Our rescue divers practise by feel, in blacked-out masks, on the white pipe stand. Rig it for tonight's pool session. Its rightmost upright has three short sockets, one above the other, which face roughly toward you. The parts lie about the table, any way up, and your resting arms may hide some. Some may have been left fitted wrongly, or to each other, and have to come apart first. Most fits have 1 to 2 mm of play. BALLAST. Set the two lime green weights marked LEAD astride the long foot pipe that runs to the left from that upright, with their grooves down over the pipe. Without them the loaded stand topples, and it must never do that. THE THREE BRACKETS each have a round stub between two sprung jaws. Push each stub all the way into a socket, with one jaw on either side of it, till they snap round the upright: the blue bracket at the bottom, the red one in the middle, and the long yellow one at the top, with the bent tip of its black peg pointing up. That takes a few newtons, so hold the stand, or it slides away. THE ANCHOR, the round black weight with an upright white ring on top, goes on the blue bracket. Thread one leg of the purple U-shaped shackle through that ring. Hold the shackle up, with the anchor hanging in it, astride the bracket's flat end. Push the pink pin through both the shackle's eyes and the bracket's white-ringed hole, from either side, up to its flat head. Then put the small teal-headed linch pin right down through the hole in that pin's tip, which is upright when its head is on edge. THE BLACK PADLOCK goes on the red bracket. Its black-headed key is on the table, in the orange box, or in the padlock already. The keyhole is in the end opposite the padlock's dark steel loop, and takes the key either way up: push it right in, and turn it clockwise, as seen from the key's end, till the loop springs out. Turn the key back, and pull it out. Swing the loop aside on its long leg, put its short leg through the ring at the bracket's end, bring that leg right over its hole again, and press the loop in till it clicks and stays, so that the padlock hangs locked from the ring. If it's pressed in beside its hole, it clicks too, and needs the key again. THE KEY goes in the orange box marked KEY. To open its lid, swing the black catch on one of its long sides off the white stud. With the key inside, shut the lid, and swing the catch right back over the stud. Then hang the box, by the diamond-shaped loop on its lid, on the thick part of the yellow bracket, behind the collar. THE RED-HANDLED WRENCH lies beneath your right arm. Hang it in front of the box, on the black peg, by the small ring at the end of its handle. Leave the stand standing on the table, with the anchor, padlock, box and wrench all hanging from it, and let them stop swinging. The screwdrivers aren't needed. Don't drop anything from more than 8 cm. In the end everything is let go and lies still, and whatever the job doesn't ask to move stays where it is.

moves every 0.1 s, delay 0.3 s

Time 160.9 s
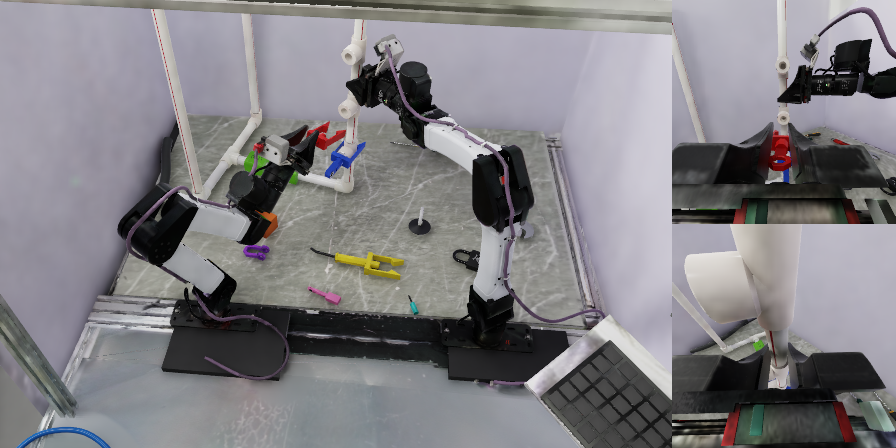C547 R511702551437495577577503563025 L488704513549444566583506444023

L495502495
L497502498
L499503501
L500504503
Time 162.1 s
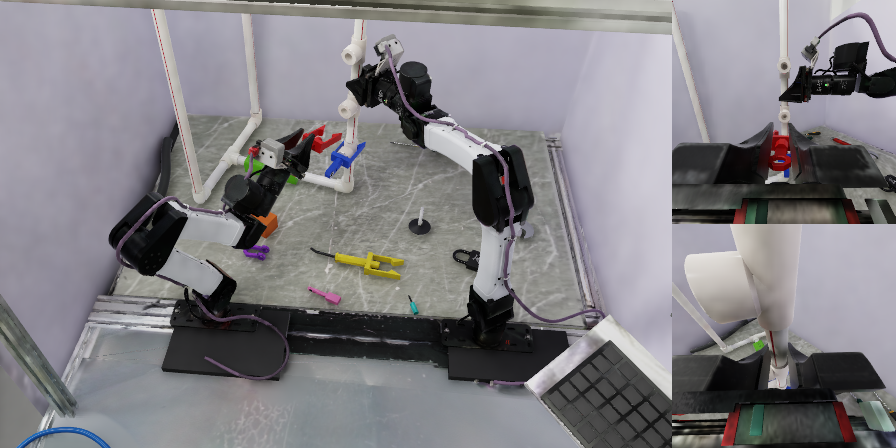C547 R511702551437495577577503563025 L486705511549445568583506445023

L499497498
L499497498
L499497498
L499497499
L499497499
L500498499
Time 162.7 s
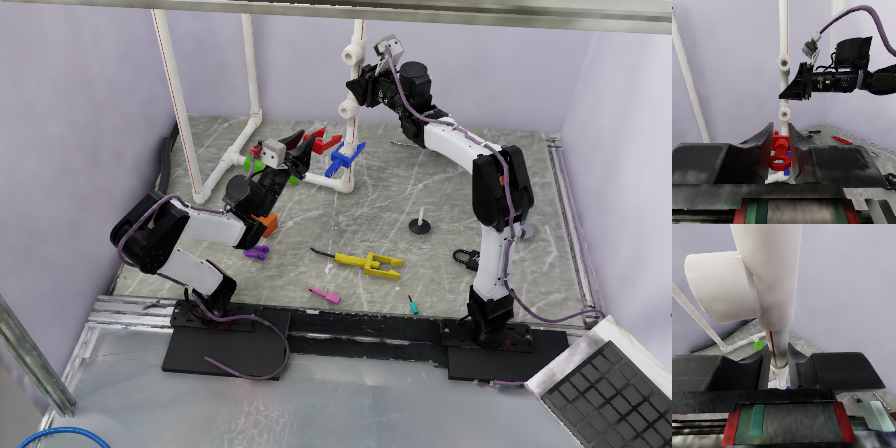C547 R511702551437495577577503563025 L487706511549445568583506445023

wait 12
R500500500500500500516
R500500500500500500516
R500500500500500500516
R505498504
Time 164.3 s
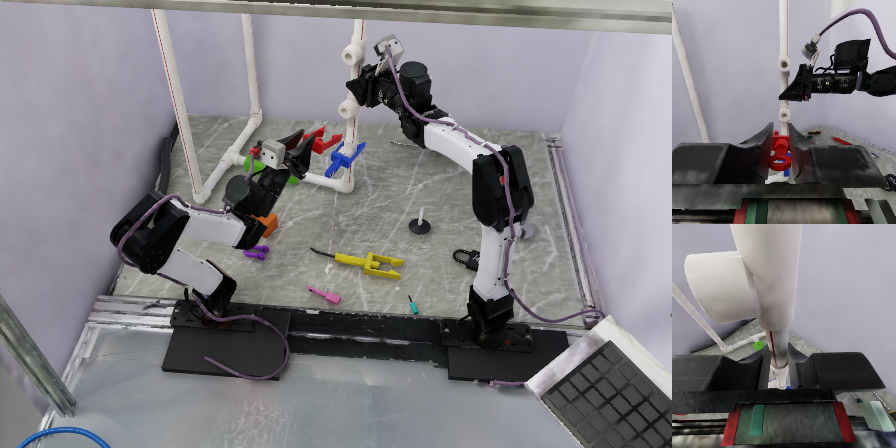C547 R511702551437495577577503563025 L487706511549445568583506445023

R506498505
R506498505
R506498504
R505498504
